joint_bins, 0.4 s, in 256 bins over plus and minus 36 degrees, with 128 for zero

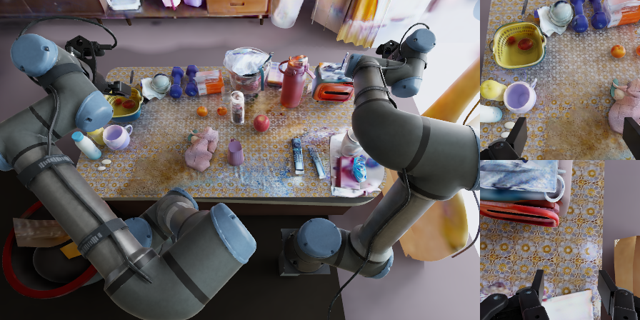R joints -108 -107 -94 -52 96 -20, 601 -585 208, 31 0 -95, 4 -100 1, 54. L joints -45 -53 -111 -84 70 41, 375 337 418, 49 0 -87, -2 -100 -2, 88. Camera -183 -45 1019, 49 0 -87, 0 -100 0

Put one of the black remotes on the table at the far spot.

128 128 127 129 128 128 158 115 117 133 130 130 116 255
